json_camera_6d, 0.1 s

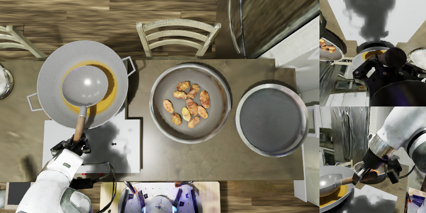R -313 120 738, -5 -42 90, -100 7 -2, 31. Camera 1011, -1 -10 -99
{"arm": {"position": [-0.313, 0.120, 0.738], "rotation": [0.057, 0.902, 0.427, -0.997, 0.073, -0.022], "gripper": 0.031}}

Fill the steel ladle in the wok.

{"arm": {"position": [-0.310, 0.111, 0.747], "rotation": [0.105, 0.895, 0.433, -0.993, 0.121, -0.008], "gripper": 0.000}}
